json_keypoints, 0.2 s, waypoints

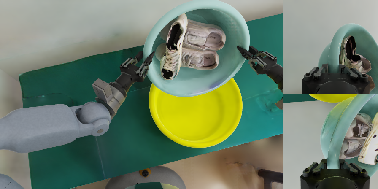R 543 -369 355, 80 58 -15, -52 79 33, 27. L 539 -40 371, 77 -63 -12, -58 -77 27, 28. Camera 162 13 1085, 30 -2 -95, -7 -100 0
{"right": {"points": [447.3, -438.8, 372.9, 555.3, -387.3, 347.5, 530.8, -350.0, 363.0]}, "left": {"points": [446.5, 35.0, 385.2, 525.0, -58.5, 377.4, 552.8, -21.8, 364.2]}}

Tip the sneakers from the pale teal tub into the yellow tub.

{"right": {"points": [446.9, -437.3, 375.4, 547.7, -374.5, 355.0, 537.2, -358.8, 361.5]}, "left": {"points": [447.4, 33.6, 390.6, 533.8, -49.7, 381.2, 545.5, -34.5, 375.8]}}
